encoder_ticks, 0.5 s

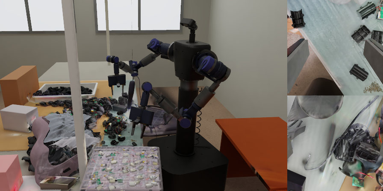R joints 122 -43 -95 -101 57 124 -59, 413 -466 117, -1 2 -100, 100 1 -1, 90. L joints 58 103 -78 -99 28 120 -55, 498 342 117, 31 23 -92, 63 -78 2, 58. Camera 940 1675 892, -32 -88 -34, -94 34 0
3431,1554,971,897,2702,3458,1376,90,2711,3222,1161,920,2365,3417,1417,58

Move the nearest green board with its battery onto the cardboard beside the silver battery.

3431,1554,971,897,2702,3458,1376,90,2691,3181,1326,1150,2397,3203,1249,58
